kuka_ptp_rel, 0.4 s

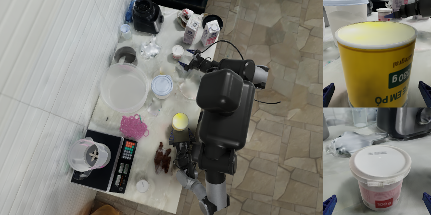R joints 38 -21 1 -103 -52 -21 -113, 259 -447 54, 92 -33 -21, -34 -94 0, 103. L joints 16 48 -39 -95 -23 -48 60, 154 66 63, 35 -93 -7, -94 -35 0, 103. Camera 215 270 1460, 7 -22 -97, -97 -26 -1

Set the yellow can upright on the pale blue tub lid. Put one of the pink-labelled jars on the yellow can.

R: PTP_REL {A1 -4.94, A2 0.54, A3 -2.00, A4 2.92, A5 -0.93, A6 3.01, A7 -1.21}
L: PTP_REL {A1 -2.38, A2 -2.69, A3 -2.12, A4 -0.67, A5 -1.58, A6 4.20, A7 -1.11}
